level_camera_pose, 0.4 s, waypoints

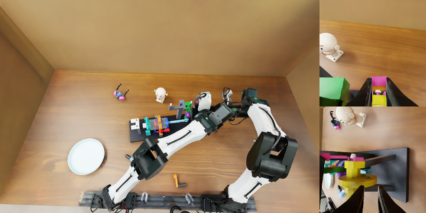R 261 750 388, -74 60 30, 65 76 8, 18. L 186 709 410, -12 48 87, 99 0 14, 17. Camera 895, 0 87 49, 100 0 0
R565687347426560530565576508018 L547677353488548587599500514017

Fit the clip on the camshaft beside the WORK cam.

L547678352488549587599500513002
